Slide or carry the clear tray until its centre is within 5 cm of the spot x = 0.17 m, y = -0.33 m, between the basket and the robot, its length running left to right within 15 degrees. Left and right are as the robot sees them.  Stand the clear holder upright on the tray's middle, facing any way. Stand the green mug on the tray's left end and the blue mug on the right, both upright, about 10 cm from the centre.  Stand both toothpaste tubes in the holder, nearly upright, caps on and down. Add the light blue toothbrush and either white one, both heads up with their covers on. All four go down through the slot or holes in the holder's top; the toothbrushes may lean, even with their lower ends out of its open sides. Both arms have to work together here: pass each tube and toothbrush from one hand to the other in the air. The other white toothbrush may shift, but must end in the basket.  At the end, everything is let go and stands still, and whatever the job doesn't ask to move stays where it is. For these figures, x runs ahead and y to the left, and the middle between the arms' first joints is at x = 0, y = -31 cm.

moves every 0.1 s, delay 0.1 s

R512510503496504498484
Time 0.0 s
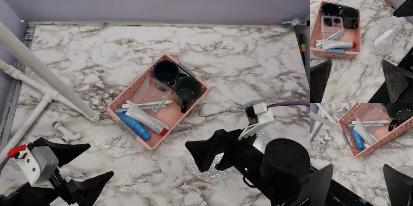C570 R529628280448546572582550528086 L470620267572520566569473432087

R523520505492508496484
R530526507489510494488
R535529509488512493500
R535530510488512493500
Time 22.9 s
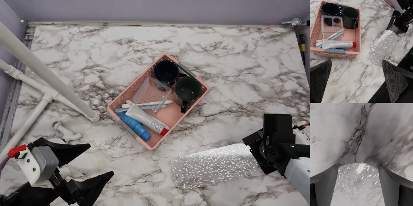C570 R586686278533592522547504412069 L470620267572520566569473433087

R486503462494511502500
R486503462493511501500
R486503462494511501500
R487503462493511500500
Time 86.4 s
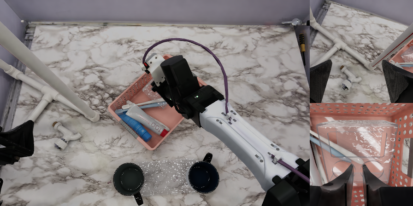C570 R511665326464575555570482570015 L418620287497520598596473509087

R506485515520500502490
R507488511516500501490
R507490507512500500490
R508488502503500497490
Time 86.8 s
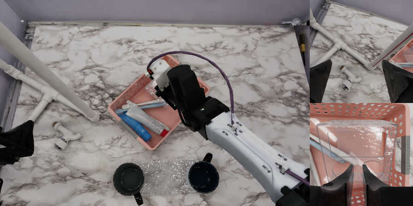C570 R513664326462567564570475567015 L418620287497520598596473509087

R509486498496500495490
R509477496487500494490
R509466495481500493490
R506455499480503495490
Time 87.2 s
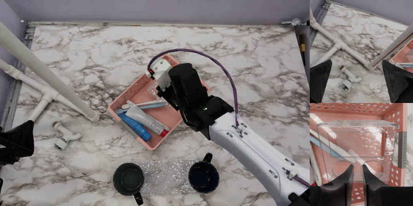C570 R515659325465570562569475568015 L418620287497520598596473509087

R503462498477506496490
R501485484476511497490
R500503472476515497490
R502518455478518498490
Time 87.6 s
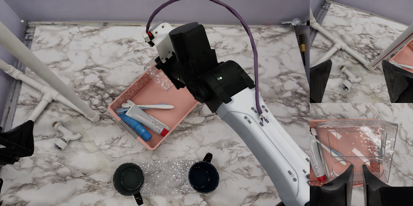C570 R513636328465573559574482565015 L418620287497520598596473509087

R500518450483520498490
R498513453488520499490
R502506452491520500490
R505499455494520500490
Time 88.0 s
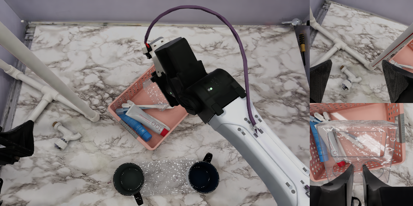C570 R511640314473582551582492556015 L418620287497520598596473509087

R507500455494520500490
R507504467495516499490
R506508466494516498490
R506511465494516497490
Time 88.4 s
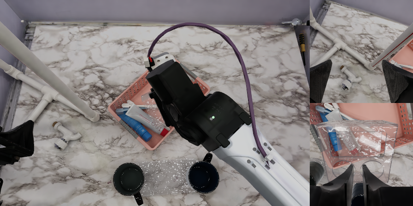C570 R510637301477583551590497544015 L418620287497520598596473509087

R506512457493517496490
R506510466494514496490
R507508465495514496490
R508510465495515496490
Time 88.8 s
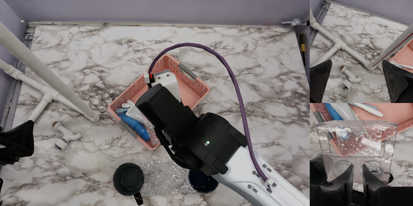C570 R508638289481585549594501535015 L418620287497520598596473509087

R509512458494516495490
R508511467495512495490
R508511467495512495490
R510512466496513495490
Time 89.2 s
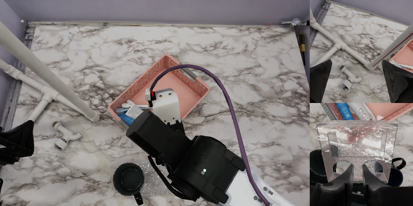C570 R507638277484587547596504526015 L418620287497520598596473509087

R510513462496513494490
R509512468496511493490
R509510474497510493490
R511511481498511493490
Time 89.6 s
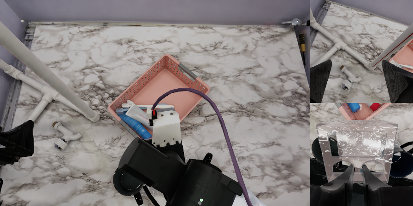C570 R505639266486588545598506519015 L418620287497520598596473509087

R512511482498510492490
R512511483499508492490
R512510485499507492490
R513509489499507492490
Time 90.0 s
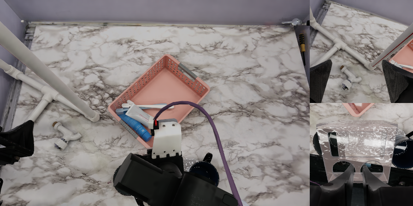C570 R505640260488589543599507513015 L418620287497520598596473509087

R513509491500506492490
R513509492500505492490
R512509492500505492490
R512509493500504491490
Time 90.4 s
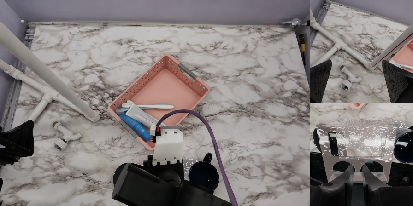C570 R505640256489590542599508509015 L418620287497520598596473509087

R512509496501504491490
R512508499501503491490
R513508501501502491490
R513508502501502491490
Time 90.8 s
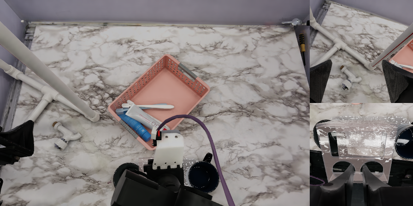C570 R504640254489590542599508507015 L418620287497520598596473509087

R513508502502502491490
R513508502502502491490
R511508502501501491490
R508507501501501493490
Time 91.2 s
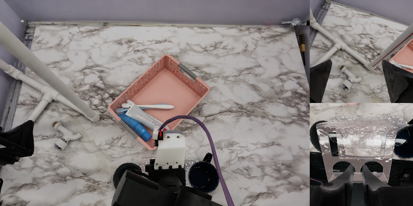C570 R506641255493590543600505506015 L418620287497520598596473509087

R504506501500500495490
R500505501500500497490
R498505501
R497504500
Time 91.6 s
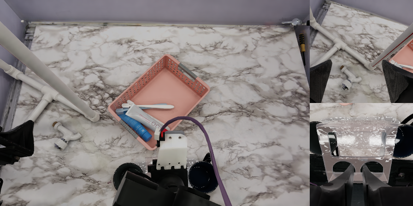C570 R508641255497590543600501505015 L418620287497520598596473509087

R498501500
hold
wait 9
R494507504504498501490
R490515508508496500490
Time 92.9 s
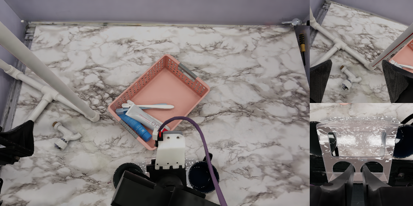C570 R508642255498590543600500505015 L418620287497520598596473509087

R490525507508496500490
R491529506507496500490
R493532505505497500490
R495532504503498501490
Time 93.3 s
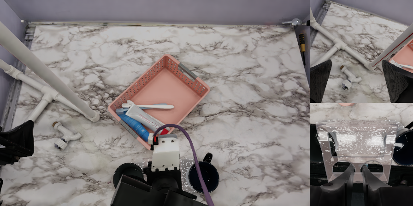C570 R507651255498589546600498508015 L418620287497520598596473509087

R496531503503498501490
R497527503502498501490
R497522503
R496513503502498501490
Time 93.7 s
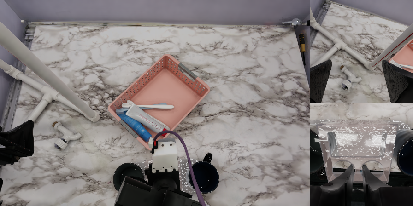C570 R507661255499588547600497508015 L418620287497520598596473509087

R497511503
R499511503
R501513502
R502513502501499498490
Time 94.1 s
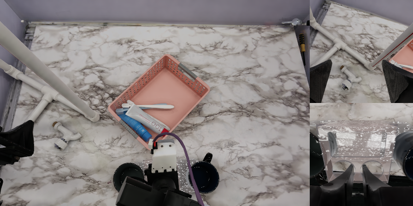C570 R506664255497588547600498508015 L418620287497520598596473509087

R501511502
R500511502
R502513502501499497490
R502511502501499497490
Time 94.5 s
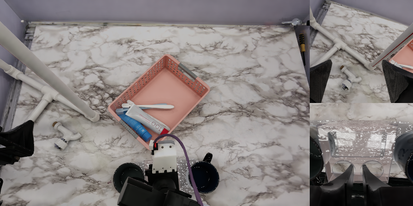C570 R507667255497588547600499508015 L418620287497520598596473509087

R502508502501499497490
R502506502
R502505502
R503505502501499497490
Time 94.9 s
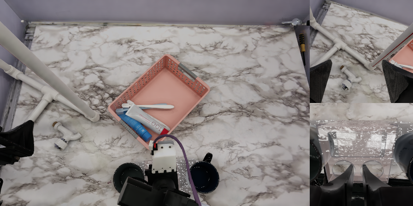C570 R506668255497588547600498508015 L418620287497520598596473509087

R503505502501499497490
R503504501
R503504501
R503504501
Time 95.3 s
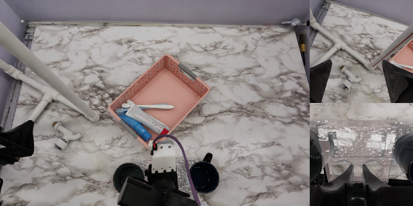C570 R506668255497588548600498509015 L418620287497520598596473509087

R503504501
R503504501
R503504501
R503504501
R503503501
R503503501
R503503500
R503503500
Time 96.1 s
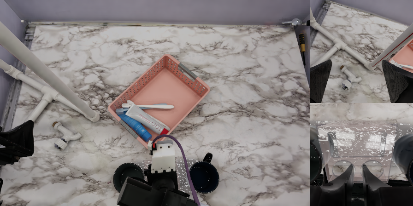C570 R506668256498588548599497510015 L418620287497520598596473509087

R502503500
R502503500
R502503500
R502503499
R502503499
R502502499
